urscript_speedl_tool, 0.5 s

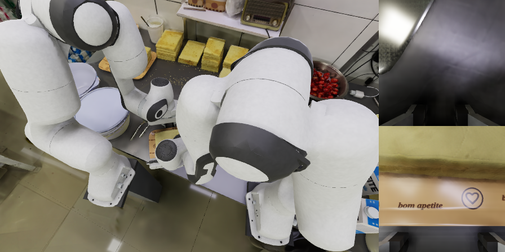R -85 790 225, -2 99 14, 99 0 15, 69. L -116 790 430, 2 99 -14, 99 0 15, 27. Camera 802, -1 88 47, 100 2 0

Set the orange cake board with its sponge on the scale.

speedl(in_tool([0.037, 0.000, 0.001, 0.00, 0.00, 0.00]), a=5) # right
rq_move(21) # right
speedl(in_tool([-0.037, 0.000, 0.001, 0.00, 0.00, 0.00]), a=5) # left
rq_move(157) # left
